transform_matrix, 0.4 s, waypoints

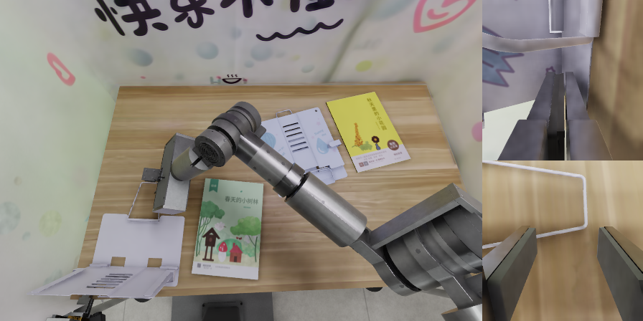R 487 122 54, 6 49 -87, 99 -10 1, 31. L 272 267 14, 95 -7 -31, -31 2 -95, 0. Camera 331 -49 640, 35 -5 -94, -4 -100 4
right matrix: 0.087 0.995 0.057 0.487 0.863 -0.104 0.494 0.122 0.498 0.006 -0.867 0.054; gripper: 0.031
left matrix: -0.078 -0.309 0.948 0.272 -0.997 0.023 -0.074 0.267 0.001 -0.951 -0.310 0.014; gripper: 0.000

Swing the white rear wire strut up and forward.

right matrix: 0.086 0.995 0.043 0.492 0.869 -0.096 0.486 0.129 0.488 -0.004 -0.873 0.047; gripper: 0.014
